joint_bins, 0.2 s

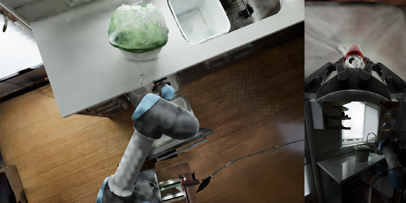R joints -220 -21 101 -186 -73 -46, 609 -246 -258, 39 6 -92, 14 -99 0, 63. Camera 360 -129 919, 12 -3 -99, -25 -97 0

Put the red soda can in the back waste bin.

130 133 122 129 125 130 189
